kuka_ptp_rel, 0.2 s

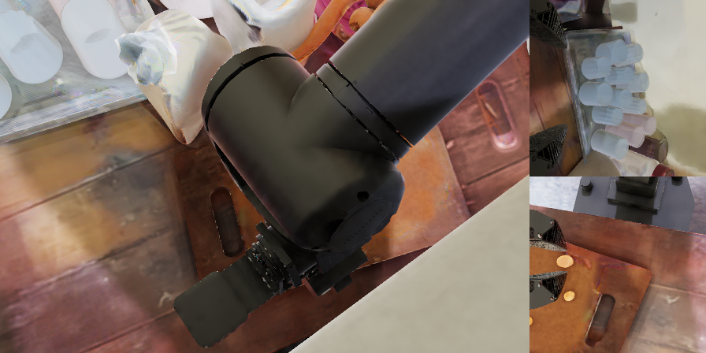R joints 89 -170 -67 -119 -95 70 -19, 215 -17 42, 0 0 -100, 97 26 0, 26. L joints 21 9 29 -154 -13 74 -55, 370 333 184, 78 -23 -59, -26 -96 2, 92. Camera 162 49 835, 19 -7 -98, -35 -94 0

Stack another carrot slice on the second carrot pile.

R: PTP_REL {A1 -1.39, A2 0.36, A3 -1.03, A4 -0.78, A5 -2.00, A6 0.55, A7 -0.35}
R: GRIP(26.1)
